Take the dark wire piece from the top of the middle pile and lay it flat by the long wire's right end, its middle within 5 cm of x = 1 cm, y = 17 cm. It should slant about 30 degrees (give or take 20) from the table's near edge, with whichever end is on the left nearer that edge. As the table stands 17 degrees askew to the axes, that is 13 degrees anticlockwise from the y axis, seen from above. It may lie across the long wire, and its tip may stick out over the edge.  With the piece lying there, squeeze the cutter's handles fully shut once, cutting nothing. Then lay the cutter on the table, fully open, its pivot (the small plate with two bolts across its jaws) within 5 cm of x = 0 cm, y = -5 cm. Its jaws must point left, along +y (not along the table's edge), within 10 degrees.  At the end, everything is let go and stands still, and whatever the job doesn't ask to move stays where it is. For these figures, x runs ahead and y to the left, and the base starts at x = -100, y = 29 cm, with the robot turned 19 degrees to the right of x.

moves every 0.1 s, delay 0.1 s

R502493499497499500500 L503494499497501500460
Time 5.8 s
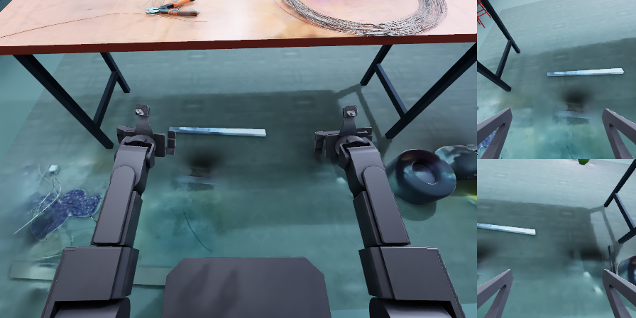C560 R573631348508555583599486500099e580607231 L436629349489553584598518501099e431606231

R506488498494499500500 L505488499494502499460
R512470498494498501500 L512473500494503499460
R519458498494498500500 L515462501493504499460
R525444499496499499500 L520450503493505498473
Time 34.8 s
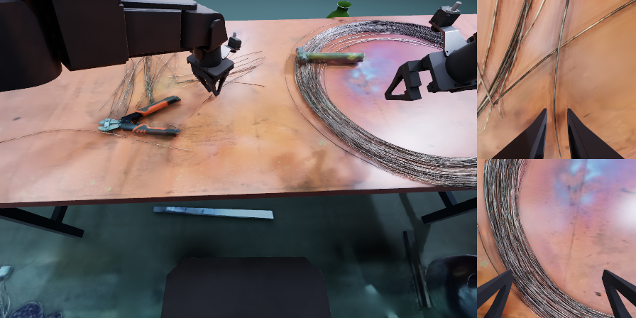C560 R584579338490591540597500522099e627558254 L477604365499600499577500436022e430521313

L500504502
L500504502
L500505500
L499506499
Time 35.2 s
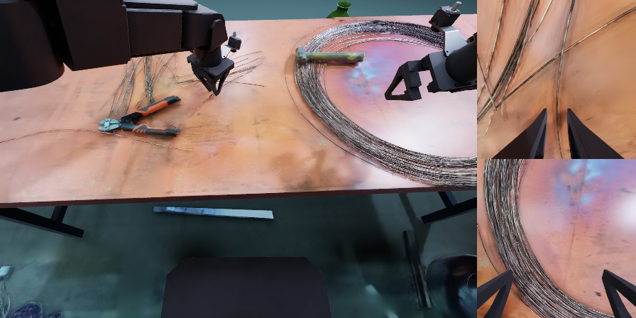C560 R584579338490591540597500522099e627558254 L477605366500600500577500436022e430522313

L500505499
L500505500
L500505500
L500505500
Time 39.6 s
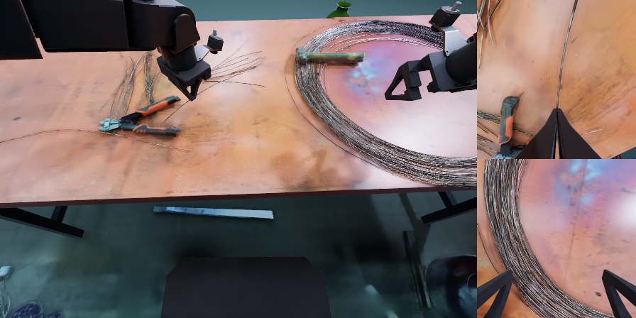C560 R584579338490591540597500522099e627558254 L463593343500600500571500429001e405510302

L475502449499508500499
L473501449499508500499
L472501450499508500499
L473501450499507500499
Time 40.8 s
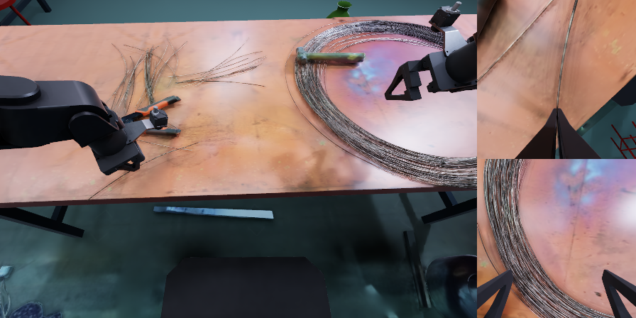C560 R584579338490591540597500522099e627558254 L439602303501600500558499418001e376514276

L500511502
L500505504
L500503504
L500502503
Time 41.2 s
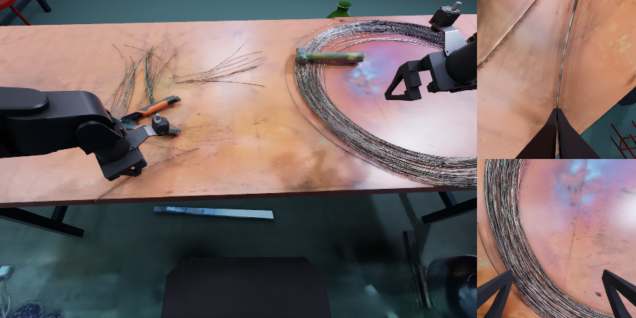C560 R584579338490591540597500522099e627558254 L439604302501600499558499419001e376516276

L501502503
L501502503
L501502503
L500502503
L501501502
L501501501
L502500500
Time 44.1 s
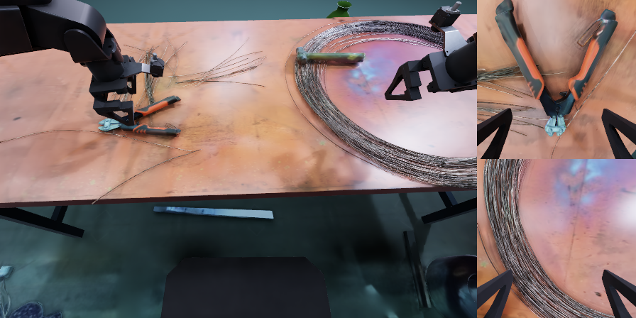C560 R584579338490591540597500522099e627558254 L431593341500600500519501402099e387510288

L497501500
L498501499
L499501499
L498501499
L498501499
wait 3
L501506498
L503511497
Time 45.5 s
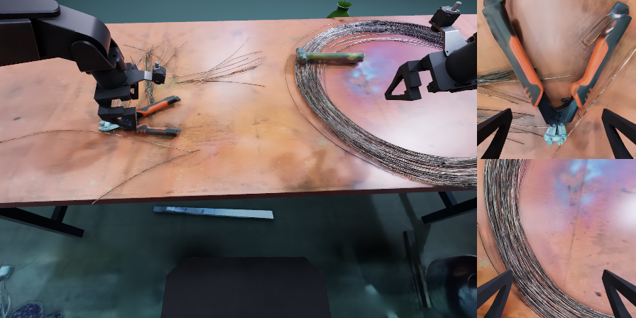C560 R584579338490591540597500522099e627558254 L431598339500600500519500402099e387513289

L503510501
L502510500
L503509500
L505508500
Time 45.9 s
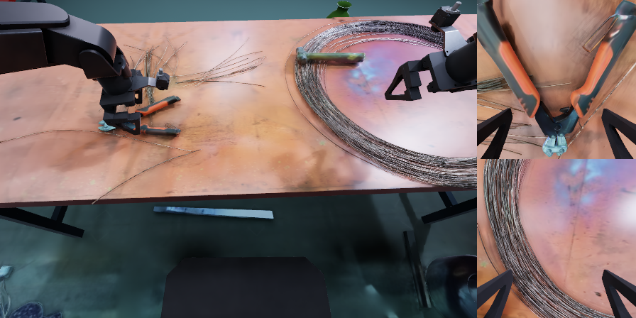C560 R584579338490591540597500522099e627558254 L431602339500600500518500402099e388515290

L505507501
L504505501
L503504501
L503504500
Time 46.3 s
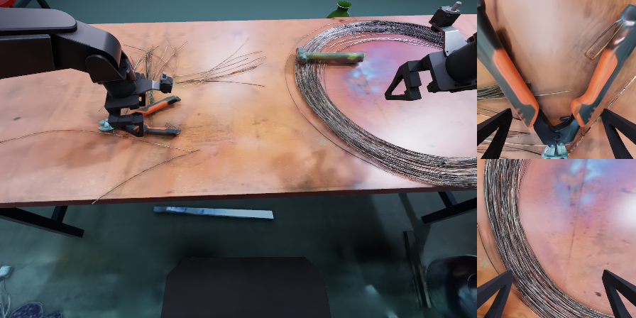C560 R584579338490591540597500522099e627558254 L432604339500600499518499402099e389516291

L503503501
L502502500
L502501501
L501501500
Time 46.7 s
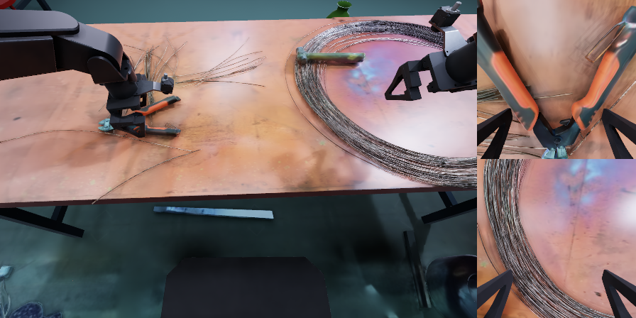C560 R584579338490591540597500522099e627558254 L433604340500600499518499402099e390516292

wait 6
L502500501
L505500503
L504500503
L502500501
L499500500
hold
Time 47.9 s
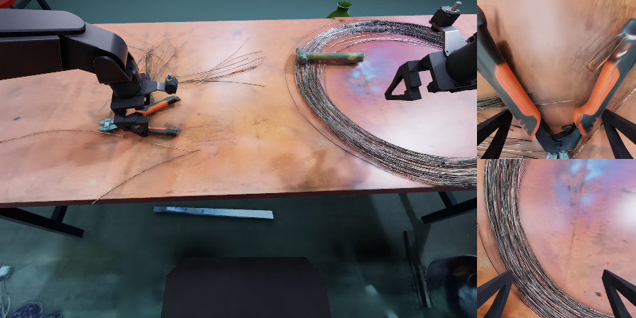C560 R584579338490591540597500522099e627558254 L435604340500600500517500401099e391516293

L499500501500500499460
L498500502500500499460
L497500503500499500460
L497500504500499501460
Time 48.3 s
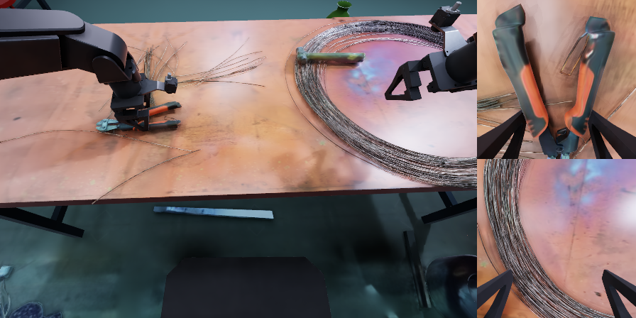C560 R584579338490591540597500522099e627558254 L435604340501600499517499401055e391516293

L498500503500499500460
L499500503501499500460
L498500502501499500460
L498500502
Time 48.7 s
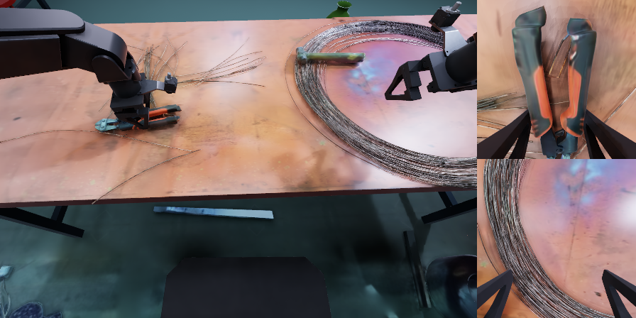C560 R584579338490591540597500522099e627558254 L435604341501600499517499401054e391516293

L498500502
L498500502
L498493502
L498486502
L499476501
L500468502
L502474503
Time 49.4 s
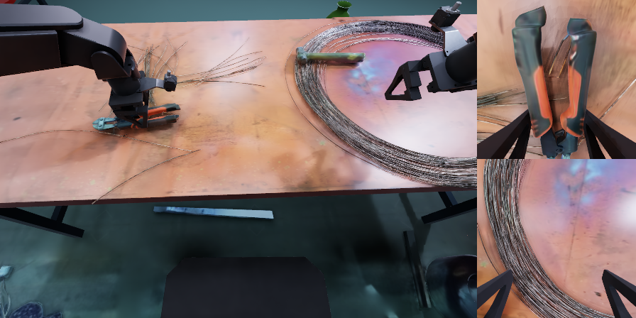C560 R584579338490591540597500522099e627558254 L435600341499600499517499402054e391515293

L498486502
L498494500
L499495500
L499495500
L499495500
L499495500
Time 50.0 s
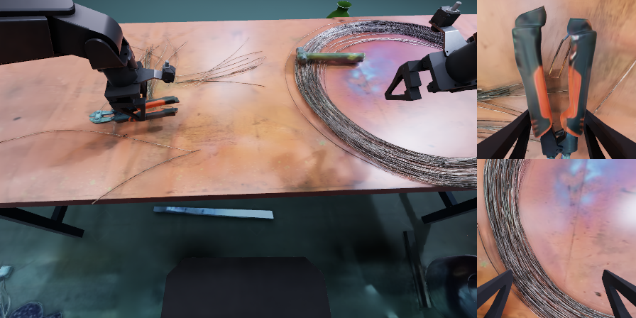C560 R584579338490591540597500522099e627558254 L435598341500600499517499402054e390512292

L500495501
L501495502
L501497502
L501499501
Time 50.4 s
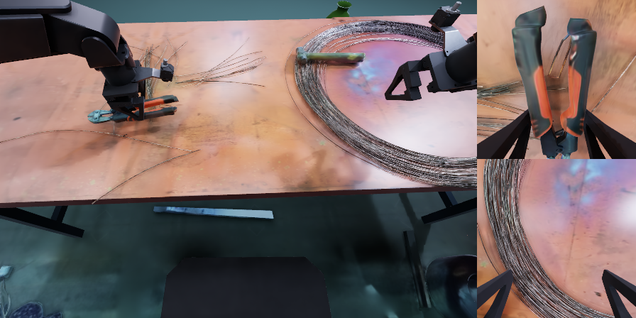C560 R584579338490591540597500522099e627558254 L435596341500600500517500402054e390512292

hold
hold
L509500498
L517500496500499500490
L534500491499499500490
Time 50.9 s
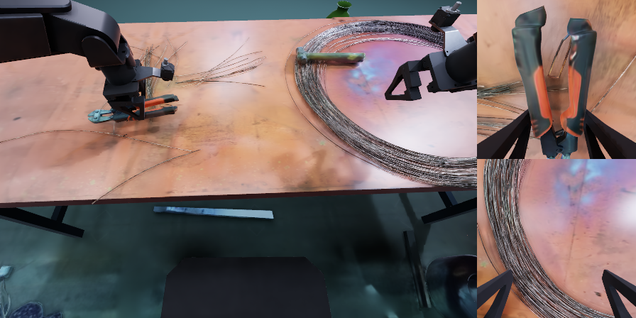C560 R584579338490591540597500522099e627558254 L436596341500600500520500402054e391512293

L545501487
L560502484499502499490
L567503480
L565503479499502499490
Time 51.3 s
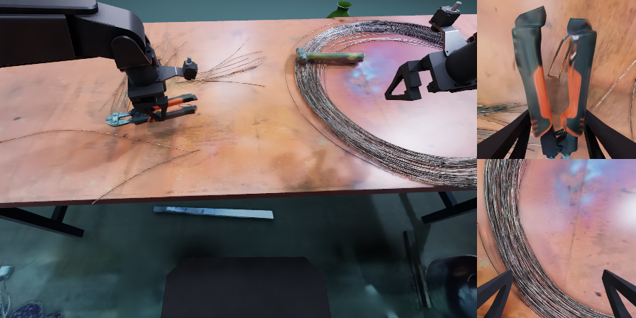C560 R584579338490591540597500522099e627558254 L453595338500600501525501403054e397513297

L564505478499501500490
L564504479499501500490
L564503479498501499490
L563503479
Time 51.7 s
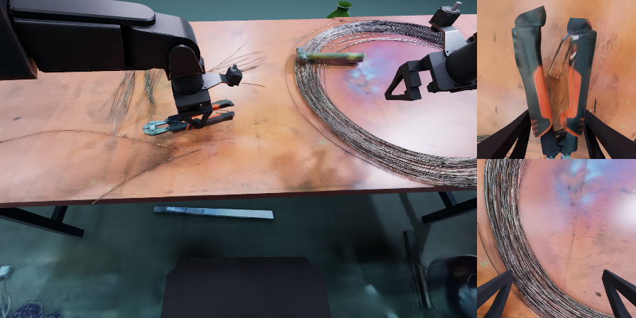C560 R584579338490591540597500522099e627558254 L476595332500600501529501404054e409516305

L562503480499501499490
L562503480499500500490
L562503479e554502517
L557503481499501499490e553499513
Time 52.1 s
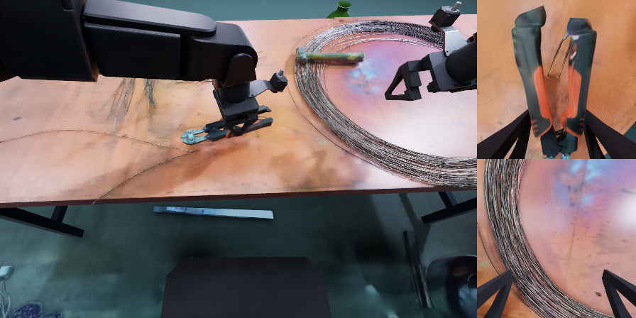C560 R584579338490591540597500522099e627558254 L499595326501600499531499405054e425518311

L548505485
L535509492
L529515494500499501490
L518521495e527505502
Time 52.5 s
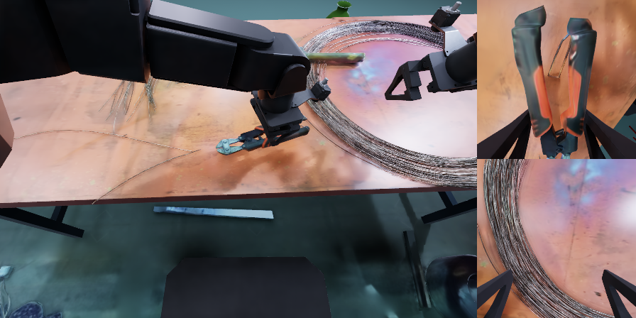C560 R584579338490591540597500522099e627558254 L514596322501600500531500405054e440519315

L509526495e521506501
L501522498500501503490
L501515500
L502512499
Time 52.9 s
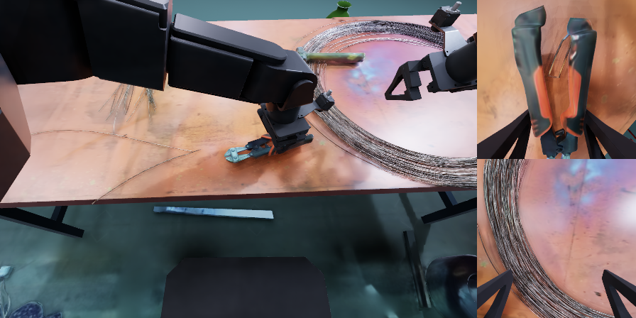C560 R584579338490591540597500522099e627558254 L516602322501600500532499405054e445521315

L502511497
L502510497
L502508498
L502506498
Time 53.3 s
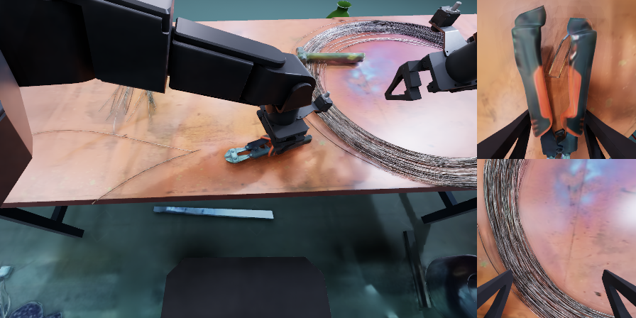C560 R584579338490591540597500522099e627558254 L516603322501600500533499405054e445521315

L502506497
L502506497
L502505497
L501503500
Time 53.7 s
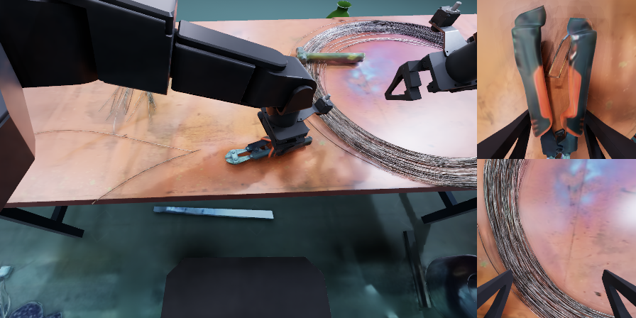C560 R584579338490591540597500522099e627558254 L516604321500600499532499405054e446522315

hold
hold
hold
hold
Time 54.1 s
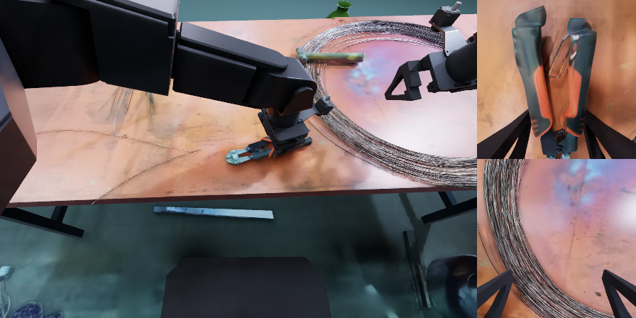C560 R584579338490591540597500522099e627558254 L516604321500600500532500405054e446522315

L500500499500500500540
L500500500500500500540
L500500499500500500540
L500500499500500500521
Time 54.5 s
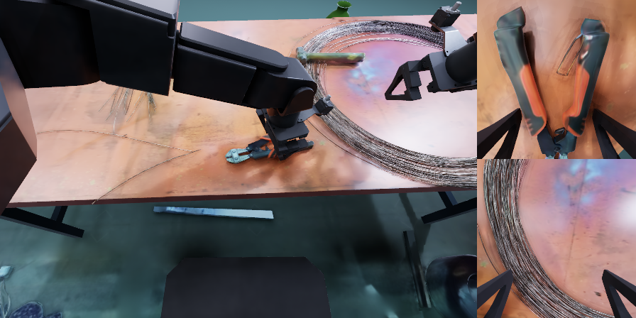C560 R584579338490591540597500522099e627558254 L516604321500600500532500405093e446522315

L500500499500500500507
hold
hold
hold
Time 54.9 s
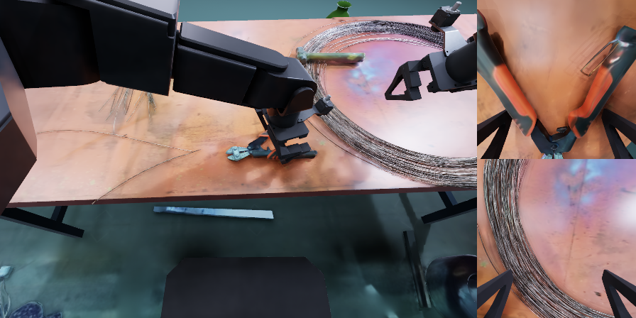C560 R584579338490591540597500522099e627558254 L516604321500600500532500405099e446521315

hold
L499494499
L497488499
L497478499
L497469499
L500462500
L498461503e493467498
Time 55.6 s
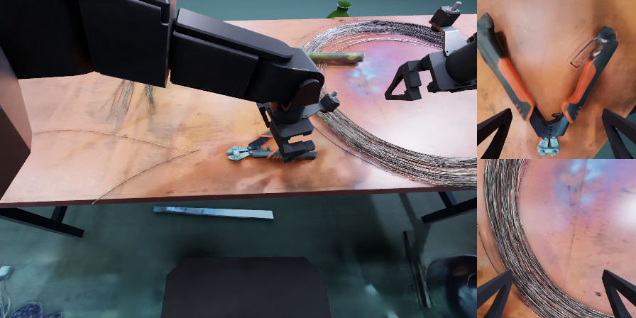C560 R584579338490591540597500522099e627558254 L517596319499600499530499405099e446516315

L497468504e495469498
L496473506
L495488501
L496496500
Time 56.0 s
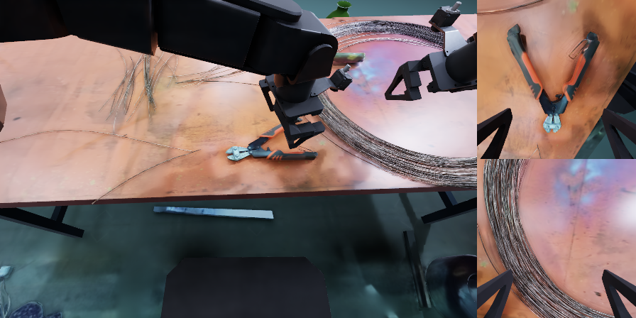C560 R584579338490591540597500522099e627558254 L517587320500600500530500404099e445508315

L496498502
L496498502
L496497502
L496497502
L497498501
hold
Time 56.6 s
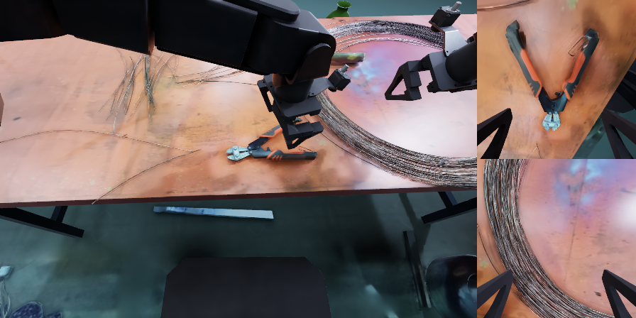C560 R584579338490591540597500522099e627558254 L516587320500600500531500405099e444508314

hold
hold
hold
hold
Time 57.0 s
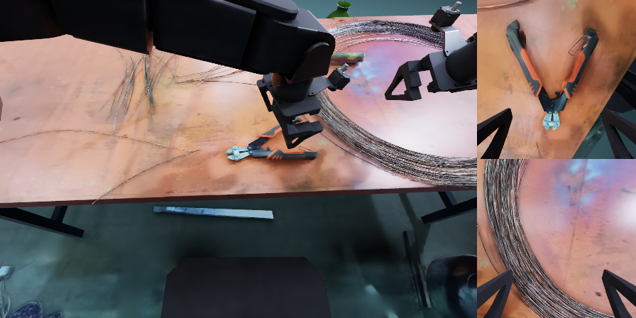C560 R584579338490591540597500522099e627558254 L516586320500600500531500405099e444508314

hold
hold
hold
hold
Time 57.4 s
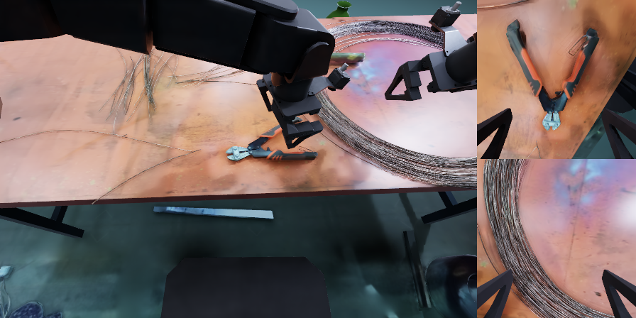C560 R584579338490591540597500522099e627558254 L516586320500600500531500405099e444508314

hold
hold
hold
hold
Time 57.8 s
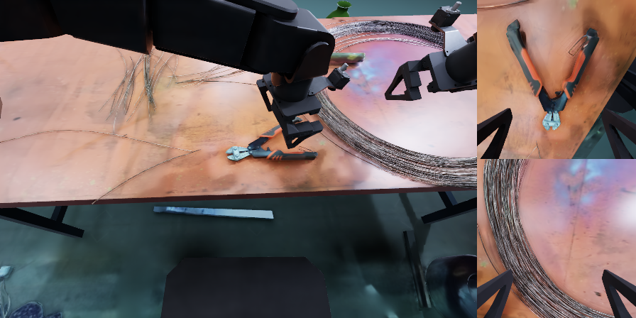C560 R584579338490591540597500522099e627558254 L516586320500600500531500405099e444508314

done
